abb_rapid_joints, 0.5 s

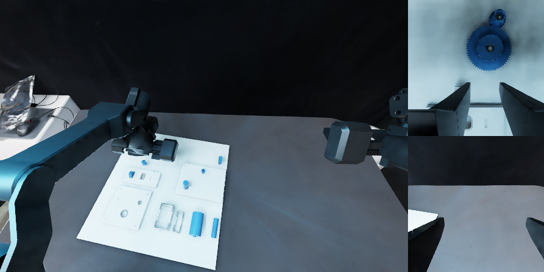R joints 0 68 75 -45 -1 1, 347 -247 302, 79 2 -62, 0 -100 -3, 86. L joints -6 116 88 -50 2 3, 430 200 64, 23 -5 -97, -17 -99 1, 30. Camera 147 39 557, 59 -1 -81, 1 -100 2
T_ROB_R: MoveAbsJ [-0.5,68.3,74.6,-44.7,-1.4,1.1], vmax, fine, tool0;
T_ROB_R: g_MoveTo 86.0;
T_ROB_L: MoveAbsJ [-6.1,115.7,88.3,-49.5,1.5,3.3], vmax, fine, tool0;
T_ROB_L: g_MoveTo 29.6;

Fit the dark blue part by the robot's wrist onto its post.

T_ROB_L: MoveAbsJ [-31.0,133.7,116.3,-60.3,-5.0,-22.8], vmax, fine, tool0;
T_ROB_L: g_MoveTo 29.1;
